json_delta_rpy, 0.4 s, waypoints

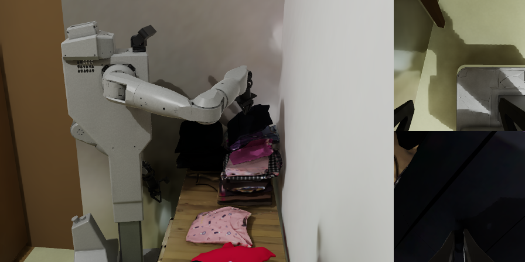R 617 -47 408, 14 22 -97, 86 45 23, 9. L 172 242 -208, 37 0 -93, 0 -100 0, 89. Base. Head -16 47. Camera 117 -1966 1026, 12 93 -34, 99 -13 0

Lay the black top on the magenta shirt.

{"right": {"position": {"x": -9.5, "y": -71.5, "z": -75.3}, "rotation": {"roll": -0.8, "pitch": -0.5, "yaw": -0.6}, "grip": 0.00}, "left": {"position": {"x": 0.1, "y": 0.0, "z": -0.1}, "rotation": {"roll": 0.0, "pitch": -0.1, "yaw": 0.0}}, "base": {"forward": 0.0, "left": 0.0, "turn_left": -0.3}, "head": {"pan": 0.0, "tilt": 0.1}}
